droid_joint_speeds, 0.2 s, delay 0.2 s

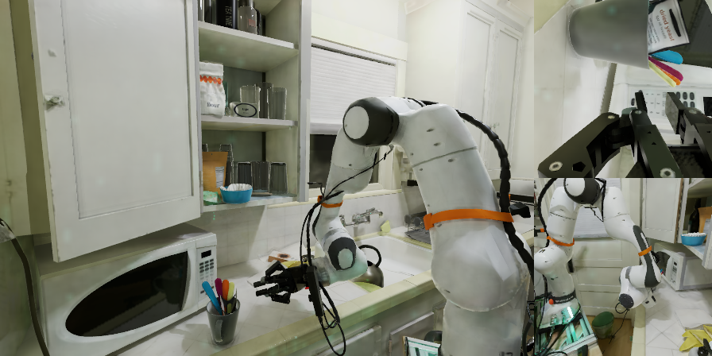R joints -28 21 -10 -145 111 104 -73, 507 -138 117, 86 46 -23, 22 8 97, 25. Camera 179 560 541, 39 -91 -10, -92 -39 0

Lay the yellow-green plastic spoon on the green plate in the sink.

[0.12, -0.19, 0.01, -0.11, 0.20, 0.20, -0.71, 0.71]
